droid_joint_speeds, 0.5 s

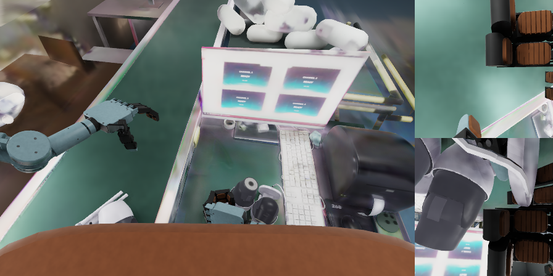R joints 89 -97 49 70 -98 24 -165, 301 -51 60, 80 -37 -48, -48 -87 -12, 9, tips -68 -90 85, -78 -121 115, -53 -125 111, -14 -81 61, 5 -91 52. L joints -161 -47 -147 -107 -130 -51 50, 474 249 215, -18 -4 -98, 97 -15 -17, 122, tips -79 55 118, -108 193 102, -82 204 99, -12 82 60, 8 91 52. Torso joints 145. Base. Camera 62 3 729, 62 2 -79, 1 -100 -1

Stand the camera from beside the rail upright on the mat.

[0.01, 0.09, -0.13, 0.07, 0.01, -0.09, 0.00, 1.00, 0.000, 0.000, 0.000, 0.000, 0.000, 0.000, 0.000, 0.000, 0.000, 0.000, 0.000, 0.000, 0.000, 0.000, 0.000, -0.06, 0.01, 0.00, -0.03, -0.05, 0.02, 0.02, 0.16, 0.000, 0.000, 0.000, 0.000, 0.000, 0.000, 0.000, 0.000, 0.000, 0.000, 0.000, 0.000, 0.000, 0.000, 0.000, -0.023, 0.000, 0.000, 0.000]
